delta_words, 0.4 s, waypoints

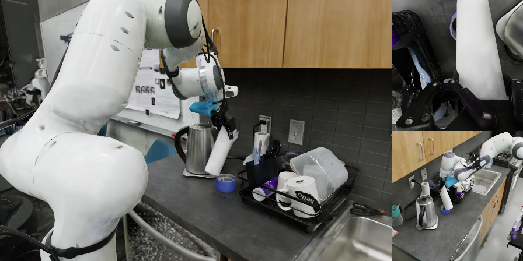R 124 289 1027, 27 95 14, -51 2 86, 60. Camera 520, 0 25 97, 100 1 0

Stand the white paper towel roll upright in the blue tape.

R right 45 down 9 away 10 tipaway 4 tipright 5 close 40
